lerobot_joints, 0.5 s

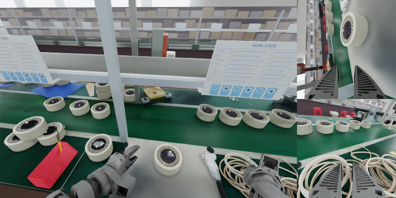R joints -119 12 10 -154 9 -50 -35, 154 -472 99, 52 -63 -57, -65 -73 21, 31. L joints 91 79 49 -151 52 44 -3, 230 80 110, 77 -44 -47, -41 23 -88, 49. Base. Camera -115 24 648, 84 -1 -55, 0 -100 1
{"right_j1.pos": -119.1, "right_j2.pos": 12.4, "right_j3.pos": 9.7, "right_j4.pos": -154.0, "right_j5.pos": 8.8, "right_j6.pos": -50.2, "right_j7.pos": -35.2, "right_grip.pos": 26, "left_j1.pos": 91.1, "left_j2.pos": 79.3, "left_j3.pos": 48.8, "left_j4.pos": -150.7, "left_j5.pos": 51.8, "left_j6.pos": 43.6, "left_j7.pos": -2.9, "left_grip.pos": 41, "forward.pos": 0.0, "left.pos": 0.0, "turn_left.pos": 0.0}

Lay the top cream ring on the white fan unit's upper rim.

{"right_j1.pos": -119.4, "right_j2.pos": 10.1, "right_j3.pos": 10.1, "right_j4.pos": -152.4, "right_j5.pos": 11.3, "right_j6.pos": -48.2, "right_j7.pos": -37.0, "right_grip.pos": 27, "left_j1.pos": 91.1, "left_j2.pos": 79.3, "left_j3.pos": 48.8, "left_j4.pos": -150.7, "left_j5.pos": 51.8, "left_j6.pos": 43.6, "left_j7.pos": -2.9, "left_grip.pos": 42, "forward.pos": 0.0, "left.pos": 0.0, "turn_left.pos": 0.0}
